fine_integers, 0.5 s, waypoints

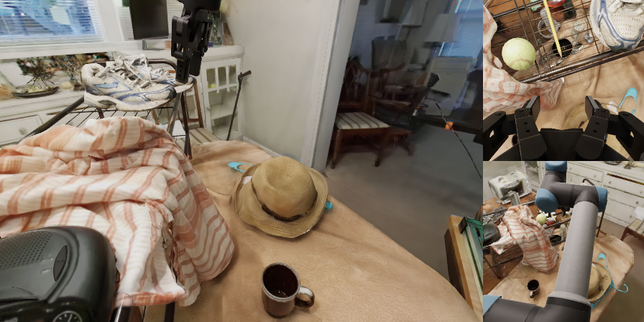R 719 181 437, 25 10 -96, 37 -93 0, 57. Camera 385 531 520, 45 -73 -52, -85 -52 -2
71910,18069,43733,-30107,-5753,-4138,5694

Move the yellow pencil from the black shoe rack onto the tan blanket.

81723,23287,41188,-28674,-9963,-4770,5004
